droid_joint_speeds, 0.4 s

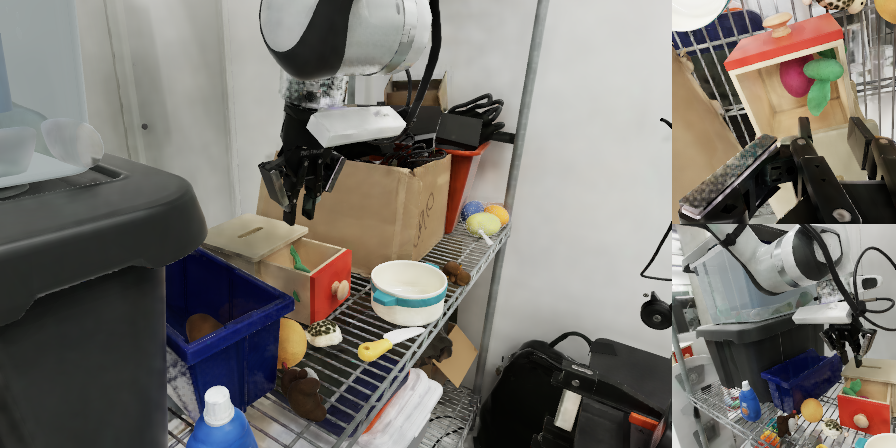R joints -2 42 -6 -91 3 144 0, 745 -100 175, 20 -5 -98, 15 99 -2, 33. Camera 351 325 377, 57 -74 -35, -79 -61 2

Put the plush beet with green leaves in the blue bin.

[-0.01, 0.10, 0.00, 0.06, 0.02, 0.04, 0.03, 0.62]
